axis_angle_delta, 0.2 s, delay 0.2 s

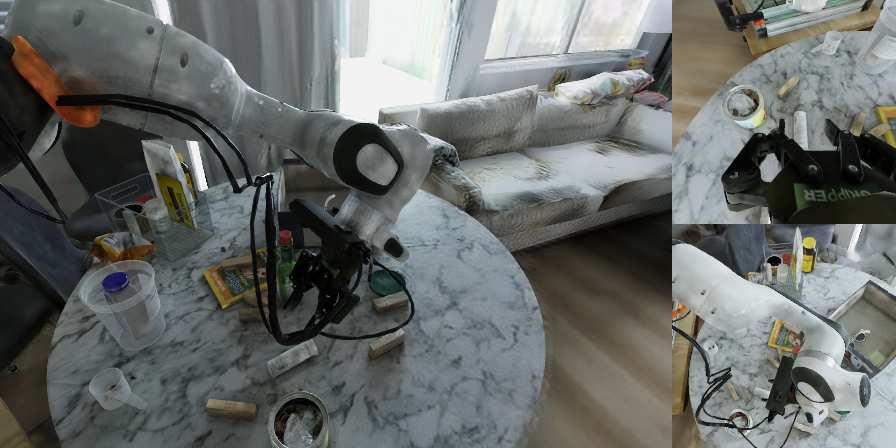R 495 -262 115, -65 21 -73, 35 94 -5, 57. Camera 222 -526 570, 67 47 -58, 58 -82 1

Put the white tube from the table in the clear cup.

position: 0.9 0.1 -2.8; rotation: 0.92 0.02 -0.40 3.4
